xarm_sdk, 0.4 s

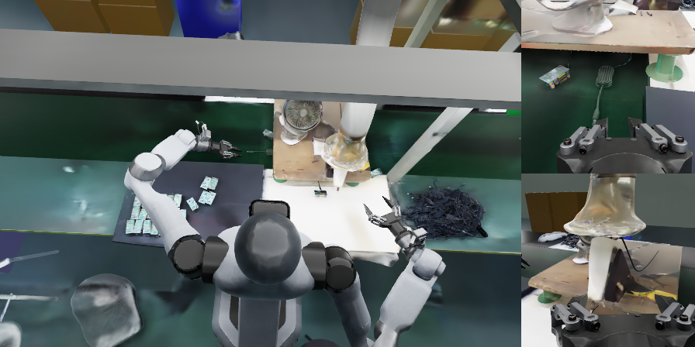R 299 -443 232, 89 37 -27, 39 -92 0, 90. L 601 132 57, 13 -83 -54, -99 -16 1, 28. Camera -146 21 1279, 46 0 -89, 4 -100 2
right.set_servo_cartesian([299.3, -442.9, 231.6, 179.3, -74.1, 23.5])
right.set_gripper_position(850)
left.set_servo_cartesian([600.6, 131.9, 57.2, 179.1, -57.0, -79.9])
left.set_gripper_position(265)

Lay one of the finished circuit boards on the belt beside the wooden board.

left.set_servo_cartesian([644.2, 101.6, 31.6, 180.6, -56.9, -86.2])
left.set_gripper_position(252)
